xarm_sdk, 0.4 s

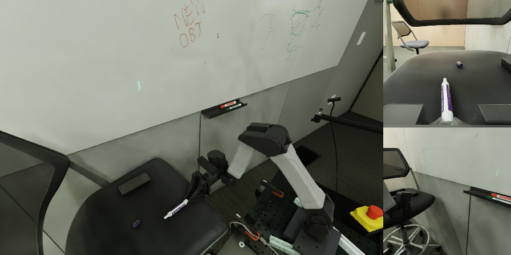R 395 212 -14, 13 99 -9, 99 -13 -2, 15. Camera 74 508 646, 59 -58 -57, -70 -71 0
arm.set_servo_cartesian([394.9, 211.7, -14.2, -168.2, -84.5, 71.0])
arm.set_gripper_position(177)

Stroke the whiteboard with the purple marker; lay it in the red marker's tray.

arm.set_servo_cartesian([404.6, 209.8, 16.2, -154.0, -83.5, 54.1])
arm.set_gripper_position(0)
